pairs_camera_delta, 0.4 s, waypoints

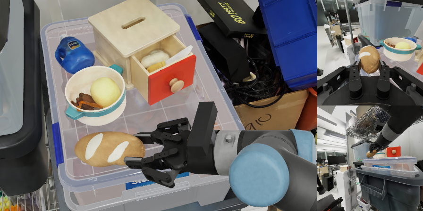R -37 82 774, -90 2 43, 27 -75 60, 42. Camera 968, 0 -63 -78

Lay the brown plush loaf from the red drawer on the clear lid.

position x=-6 y=-2 z=+26 rotation rx=-0.4 ry=-0.2 rz=-0.1 grip=-32
